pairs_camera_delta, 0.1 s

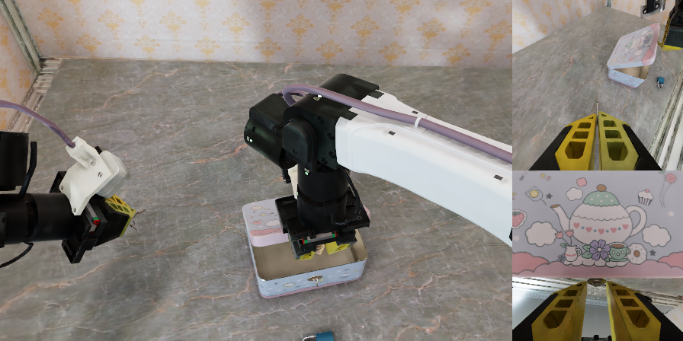R 85 106 624, 7 66 75, 97 -21 9, 22. L -178 59 629, 65 2 76, 58 63 -52, 0. Camera 697, -2 -62 -78

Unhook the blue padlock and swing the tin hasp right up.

R: position x=-7 y=-7 z=-1 rotation rx=+1.6 ry=-2.0 rz=+1.0 grip=-5 | L: position x=+0 y=+0 z=+0 grip=-1
